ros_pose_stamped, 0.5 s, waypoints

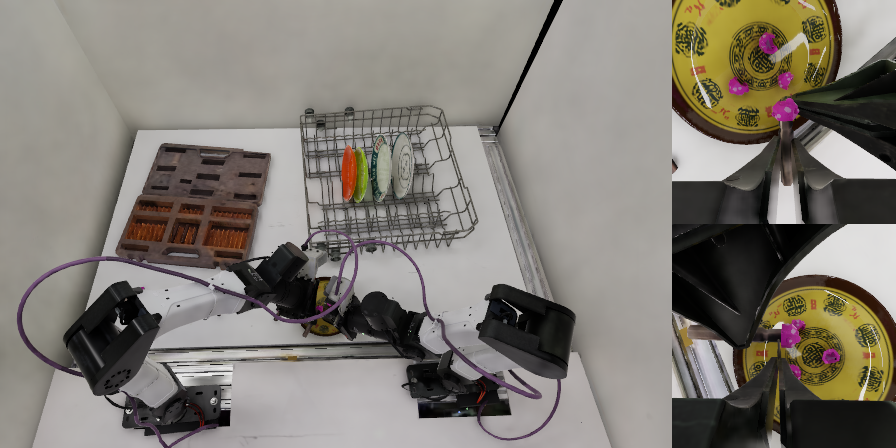R 158 -38 48, 45 78 -43, 86 -51 -1, 2. L 154 -2 65, 7 -56 -83, -50 -74 45, 11. Camera -166 -9 984, 52 -7 -85, -10 -99 2
right_pose: {position: {x: 0.1578, y: -0.0383, z: 0.0478}, orientation: {x: -0.735, y: -0.417, z: -0.462, w: 0.270}}
right_gripper: {position: 0.0022}
left_pose: {position: {x: 0.1541, y: -0.0024, z: 0.0647}, orientation: {x: 0.926, y: -0.239, z: 0.110, w: 0.271}}
left_gripper: {position: 0.0108}

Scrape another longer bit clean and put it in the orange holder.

right_pose: {position: {x: 0.1886, y: -0.0558, z: 0.0531}, orientation: {x: -0.751, y: -0.373, z: -0.487, w: 0.246}}
right_gripper: {position: 0.0000}
left_pose: {position: {x: 0.1501, y: -0.0021, z: 0.0639}, orientation: {x: 0.925, y: -0.242, z: 0.103, w: 0.273}}
left_gripper: {position: 0.0000}
